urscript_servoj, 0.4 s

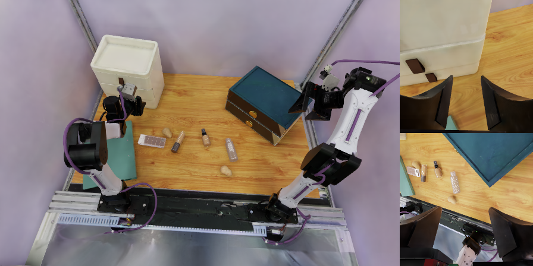R joints -27 99 116 -92 -38 -19, 313 -359 302, 45 45 -77, 6 -88 -48, 85. L joints 9 97 40 43 25 8, 455 308 132, 93 -28 -23, -29 -96 -3, 46. Camera -182 6 949, 51 1 -86, 5 -100 3
servoj([-0.4742, 1.7337, 2.0236, -1.6130, -0.6574, -0.3280]) # right
rq_move(1) # right
servoj([0.1535, 1.6876, 0.6922, 0.7441, 0.4290, 0.1417]) # left
rq_move(119) # left

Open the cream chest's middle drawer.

servoj([0.2822, 1.7123, 0.6806, 0.8271, 0.4425, 0.0894]) # left
rq_move(118) # left
